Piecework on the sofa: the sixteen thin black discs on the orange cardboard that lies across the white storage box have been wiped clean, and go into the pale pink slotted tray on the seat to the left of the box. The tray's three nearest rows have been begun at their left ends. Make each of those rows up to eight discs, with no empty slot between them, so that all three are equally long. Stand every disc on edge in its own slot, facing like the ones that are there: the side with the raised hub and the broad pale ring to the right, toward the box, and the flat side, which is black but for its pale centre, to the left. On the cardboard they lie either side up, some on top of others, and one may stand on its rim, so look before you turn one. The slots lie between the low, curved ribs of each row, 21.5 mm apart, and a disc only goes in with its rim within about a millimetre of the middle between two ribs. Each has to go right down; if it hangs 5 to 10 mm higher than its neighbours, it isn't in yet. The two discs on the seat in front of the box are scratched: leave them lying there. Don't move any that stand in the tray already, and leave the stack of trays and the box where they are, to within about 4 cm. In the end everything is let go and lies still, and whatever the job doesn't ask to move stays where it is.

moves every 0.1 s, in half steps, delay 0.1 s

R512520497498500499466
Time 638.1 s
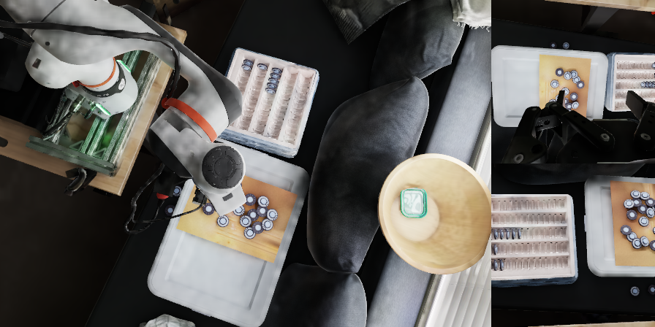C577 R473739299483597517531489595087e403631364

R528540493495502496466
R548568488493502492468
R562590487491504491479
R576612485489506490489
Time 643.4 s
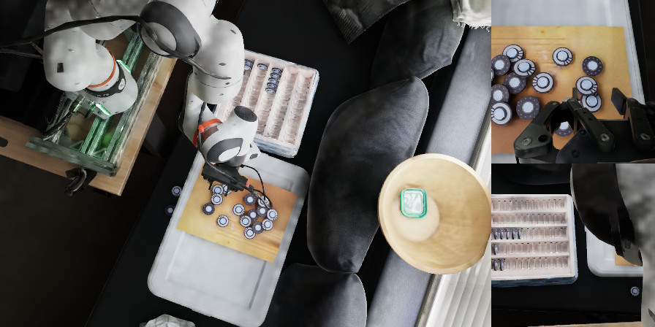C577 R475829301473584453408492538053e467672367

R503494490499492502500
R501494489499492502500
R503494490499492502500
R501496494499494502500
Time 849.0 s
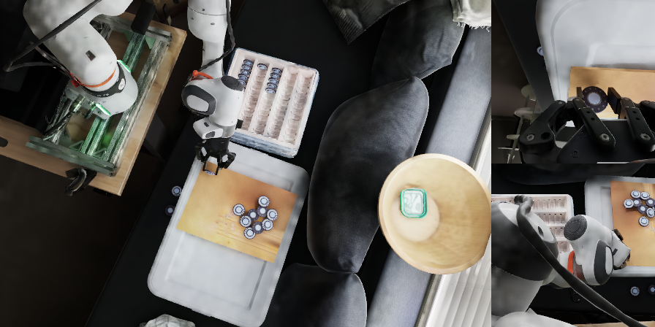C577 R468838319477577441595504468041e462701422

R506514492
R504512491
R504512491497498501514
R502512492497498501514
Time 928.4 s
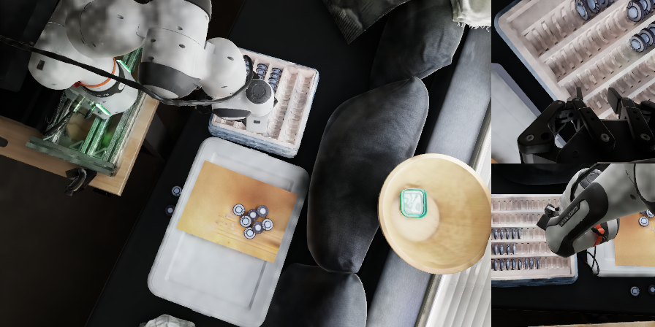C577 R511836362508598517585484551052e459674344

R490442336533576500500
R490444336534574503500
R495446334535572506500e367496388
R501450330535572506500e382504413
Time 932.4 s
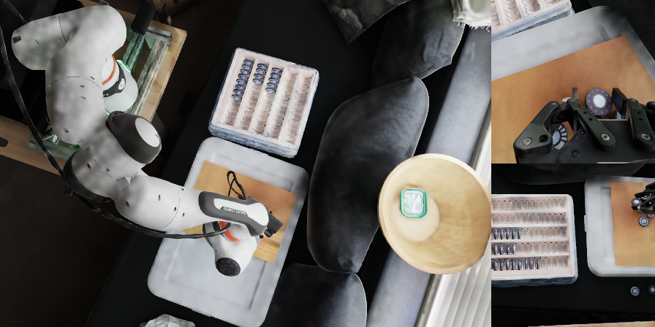C577 R513842289531579553575513436053e428702300

R503504493495498496500
R503504493495498496500
R503504493495498496500
R503504495495498496500
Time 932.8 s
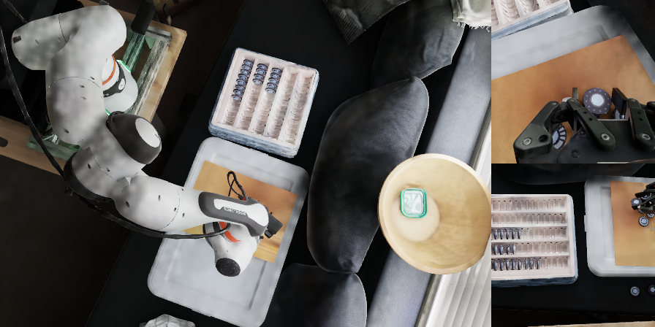C577 R513842288532579552575512435053e428702300

R502504496495498496500
hold
hold
hold
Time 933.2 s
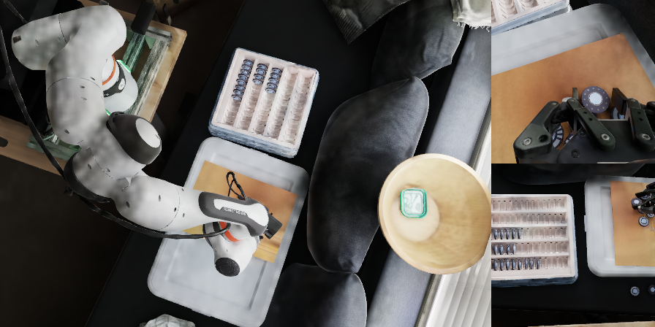C577 R514842287532580551576510436053e428703300

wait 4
R499496502
R499496502
R499496502
R499496502
R499496502
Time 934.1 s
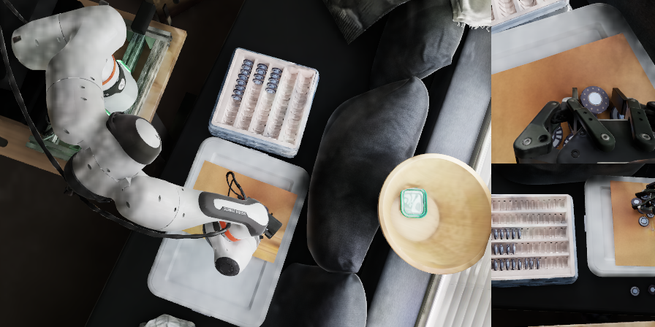C577 R514843287533580551576509436053e428703300

hold
hold
R497498501500500500460
R499498502500500500460
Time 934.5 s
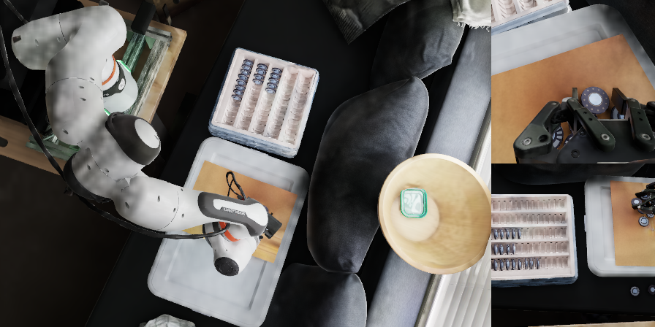C577 R514842287533579551576509436052e428703300

R500498500500500500460
R500498500500500500460
R498498499500500500460
R498498499500500500460
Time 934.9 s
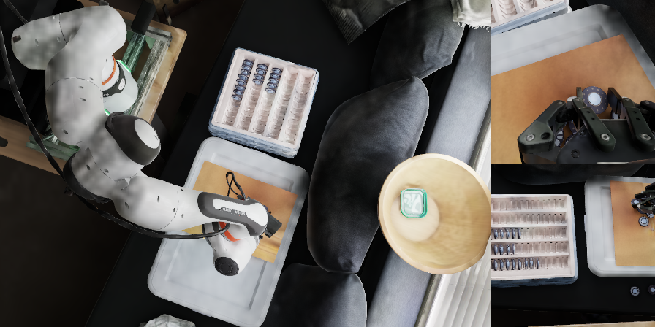C577 R514842288533579551576509436042e427702300

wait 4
R500484500497498501490
R500468500493498501490
R496448503485496504490
R490432506480494506490
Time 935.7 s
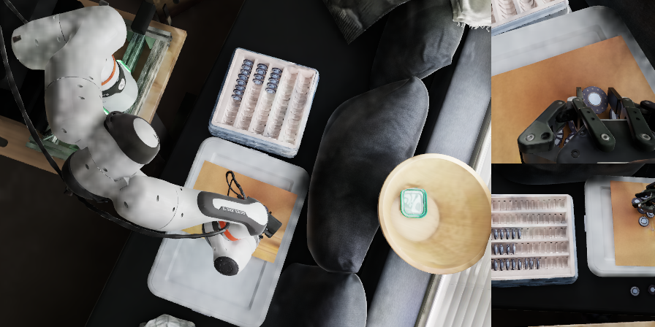C577 R514840287533580550576508436042e427700301

R467436522466488510490
R445444536453484515490
R417466558438478523490
R392482573426474529490
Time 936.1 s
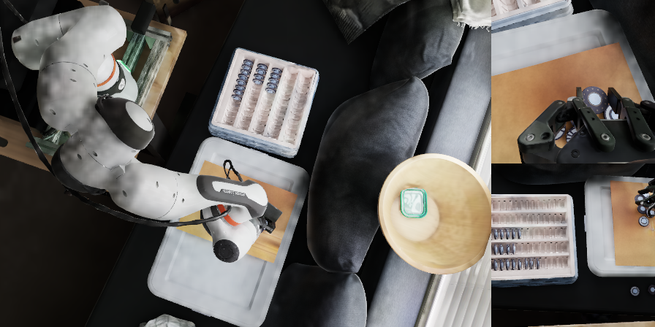C577 R512833289530588537579498439042e429687305

R378488579419472535490
R386486576422474534490
R419474554440482524490
R436472547445484522490
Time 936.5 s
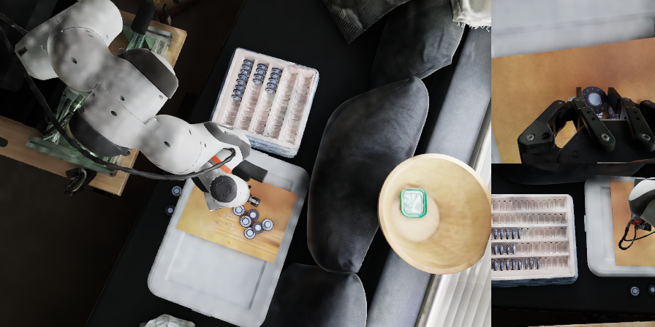C577 R495834300513599505588491453042e444673322

R456472528456488517490
R441480530448484522490
R429484542440480529490
R419488554430476535490e596582845
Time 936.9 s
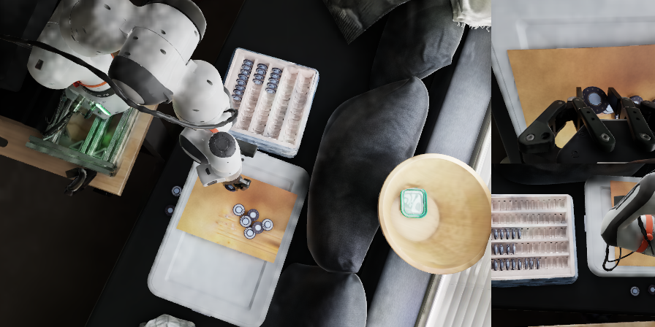C577 R483831307501598480593492464042e460670353

R416494560423472541490e564622885
R420498552419470539490e515662913
R442494528427474532490e487656857
R460502510434478526490e460664811
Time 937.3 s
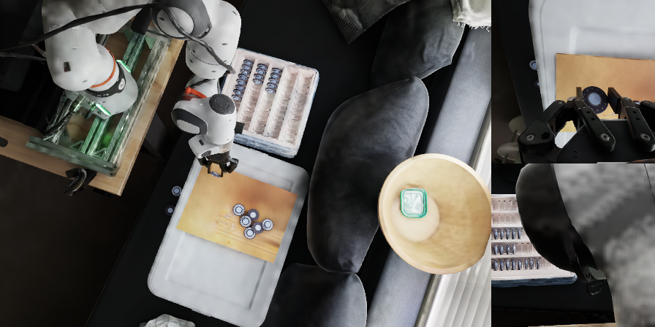C577 R469832319486590458596503474042e466678389

R480512499444480520490e439662757
R507530490464482511490
R525546476480488504490
R534548470494496499490
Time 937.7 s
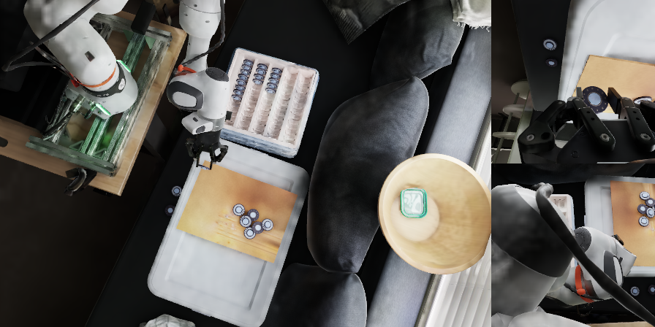C577 R463832322483577439598505480042e461693420

R536546475
R536534484
R535526497
R532522502
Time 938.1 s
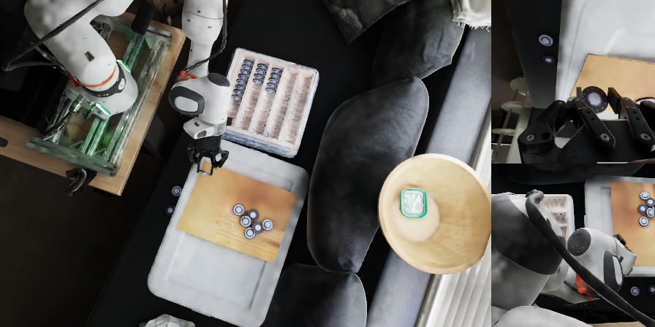C577 R463835318483576437598505479042e462699420

R531520506503494499490
R531520506503494499490
R531520506503494499490
R531518506503494499490
R525518503
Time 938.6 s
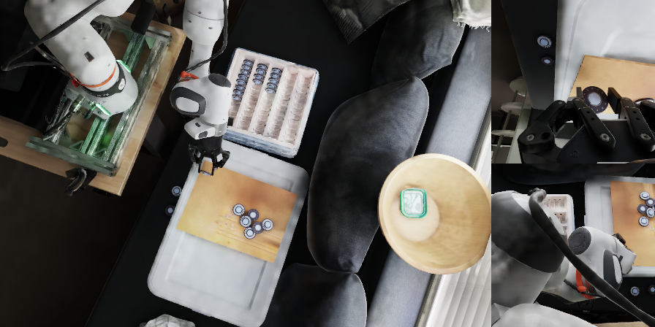C577 R465836318483576437598505479042e463699420

R516514499
R506508496
R502504496
hold
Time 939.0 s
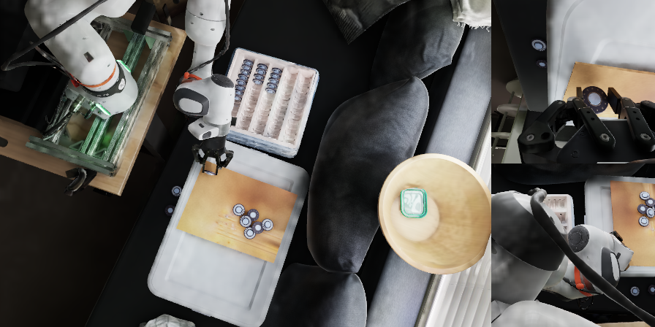C577 R467838318484577438598505481042e463700419

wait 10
R497496501
R497496501
R497496501
R497496501
hold
hold
hold
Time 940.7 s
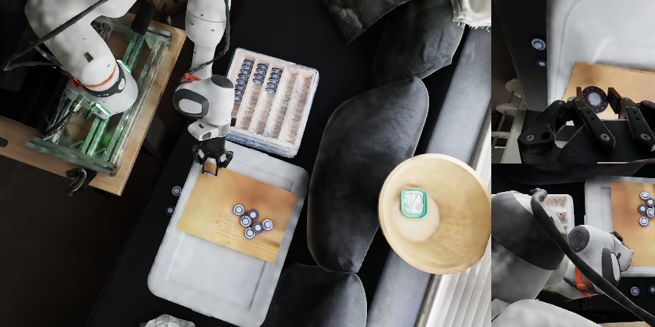C577 R467838318485577438598505482042e464701419

hold
hold
R502506501
R503512499
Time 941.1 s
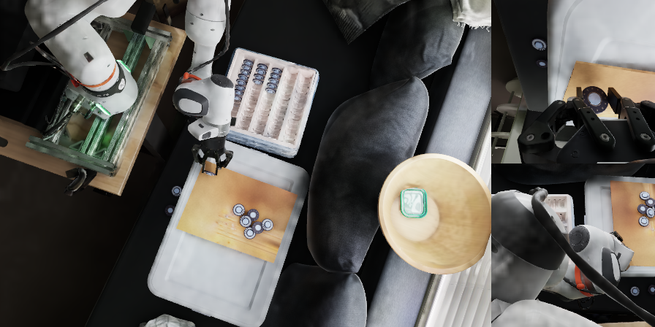C577 R467837318485577438598505482042e464700419

R504518497
R504524495
R504524495
R505522494
R504520491
R504520491
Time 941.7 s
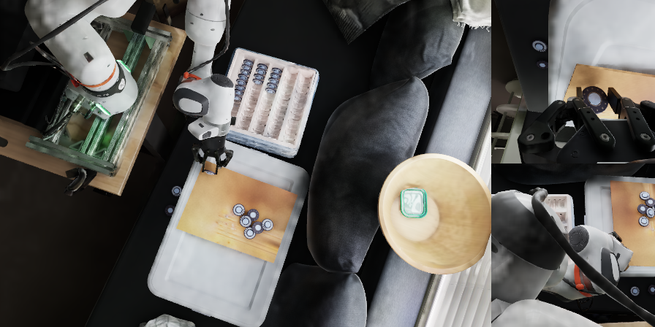C577 R467838319485577438598505482042e464701419

R503518490498502499514
R502514492498502499513
R503508495498502499513
R502508496498500499508
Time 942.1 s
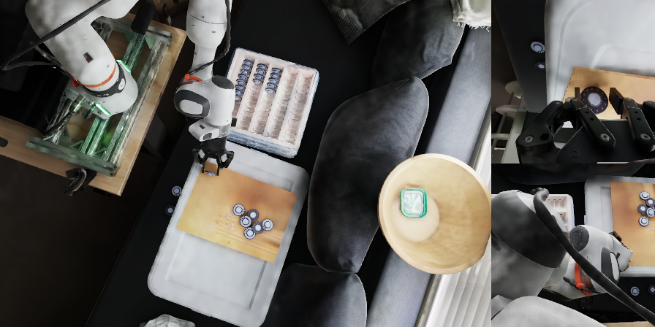C577 R468840318484577438598505481055e464702419

hold
hold
R500494504
R500492504
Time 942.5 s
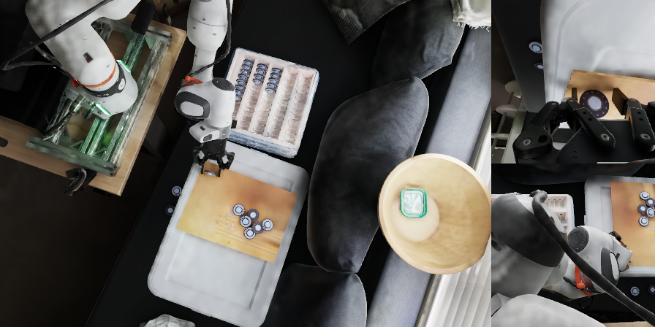C577 R468841317485576437598504481055e464703419

R500492504
R500492504
R500492504
R499474506
R498458508
R497430512
R496408513
R495404515507494508500
R492408516515488514500
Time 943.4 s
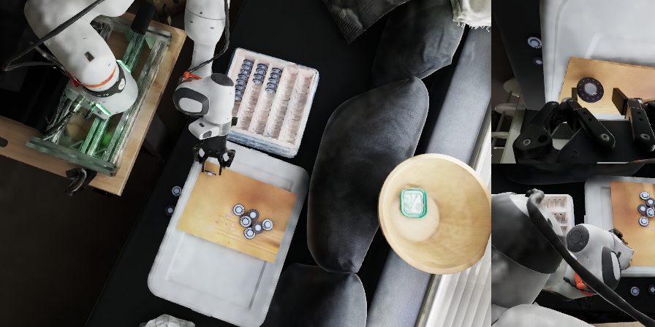C577 R469832318487576436598502482055e462696419

R489432513530474525500
R489452508539462534500
R490474502550450539500
R496486494558442541500
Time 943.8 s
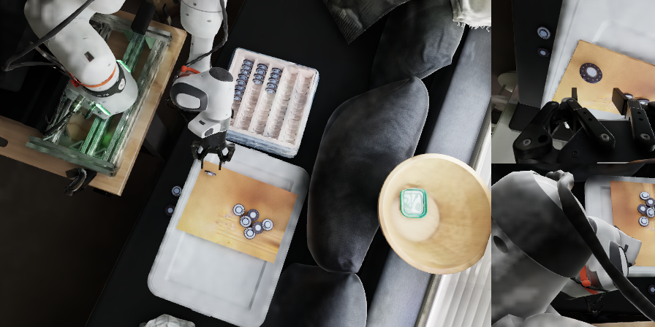C577 R468826320486582444598518500055e462683410

R503490490561436536500
R505490494560434531500
R509490500559432526500
R511488505559430521500
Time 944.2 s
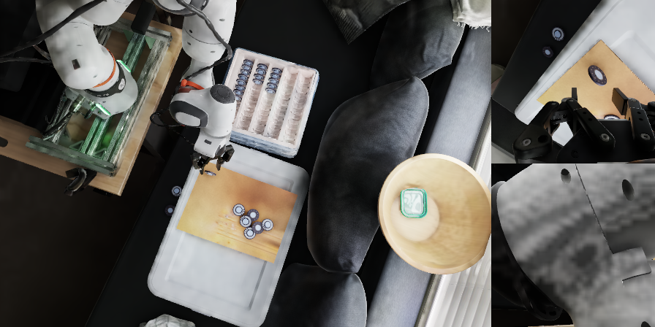C577 R468826318484591461590530533055e464670388

R511490505558430519477
R511490501556428518477
R510488494554428512480
R510488489553426510490
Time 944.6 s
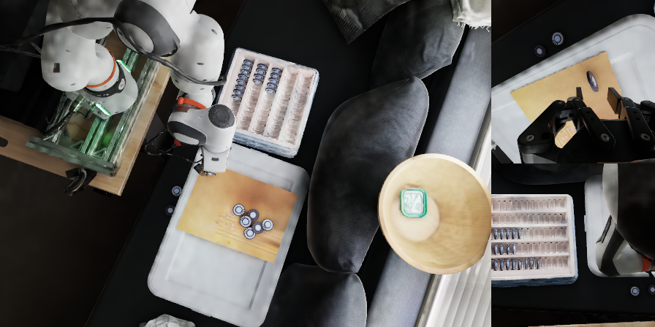C577 R469826319485597483569523569037e458661361

R505494489548432507500
R503500490542438505500
R498514495531454504500
R496528500522466504500
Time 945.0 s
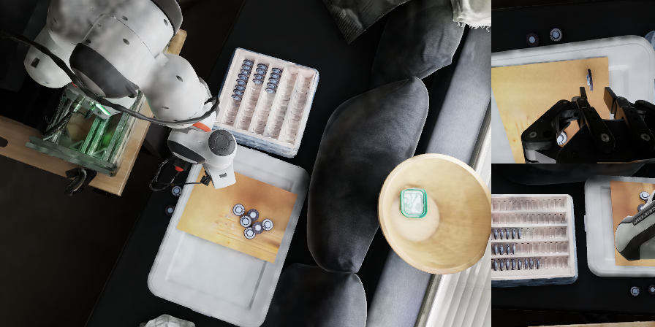C577 R470825317486599501544505590032e446657341

R493538505511480505500
R491550509504490506500
R491550509502494505500
R496550505502496505500
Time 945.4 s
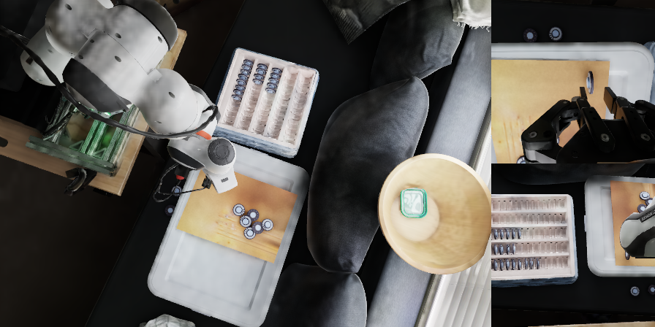C577 R469828318485599506536500593032e444659336

R496540498
R496534494
R498526495
R496520494
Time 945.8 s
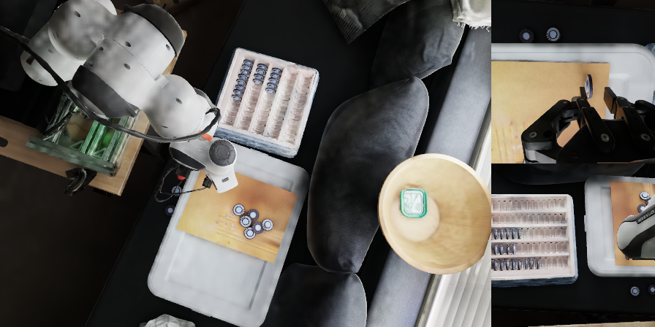C577 R469831319484599507536499593032e447662335

R496516494
R496514494
R495514496
R495514496
R497512496
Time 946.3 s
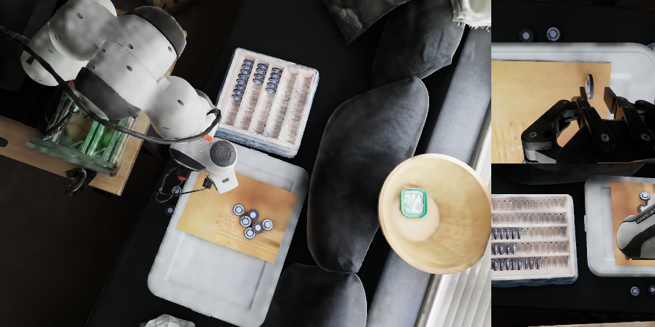C577 R469832318484599507536500593032e447663334

R499506497
hold
hold
hold
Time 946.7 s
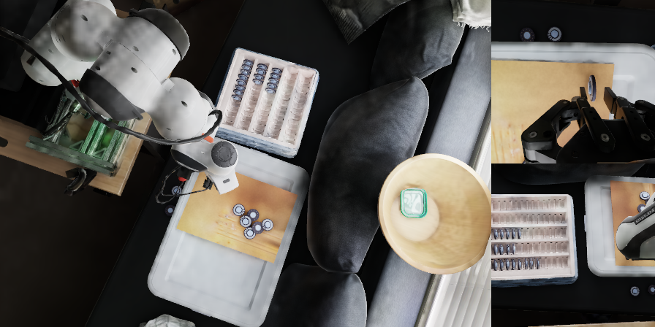C577 R469834318483598506535500594032e449664334

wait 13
R496498503
R496500503
R496500503
hold
hold
hold
